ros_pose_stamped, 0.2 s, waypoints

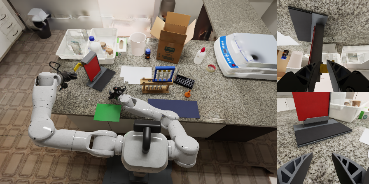R 489 283 49, 68 60 -42, 67 -74 2, 39. L 497 546 225, 77 -18 -62, 17 98 -8, 23. Camera -166 30 1079, 54 3 -84, 8 -100 1
right_pose: {position: {x: 0.4889, y: 0.2831, z: 0.0495}, orientation: {x: -0.783, y: -0.308, z: -0.508, w: 0.185}}
right_gripper: {position: 0.0394}
left_pose: {position: {x: 0.4975, y: 0.5457, z: 0.2246}, orientation: {x: 0.061, y: 0.897, z: -0.073, w: 0.432}}
left_gripper: {position: 0.0233}

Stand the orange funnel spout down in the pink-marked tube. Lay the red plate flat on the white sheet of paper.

right_pose: {position: {x: 0.4883, y: 0.2599, z: 0.0511}, orientation: {x: -0.785, y: -0.295, z: -0.515, w: 0.179}}
left_pose: {position: {x: 0.4948, y: 0.5362, z: 0.2251}, orientation: {x: 0.047, y: 0.883, z: -0.085, w: 0.458}}
left_gripper: {position: 0.0238}
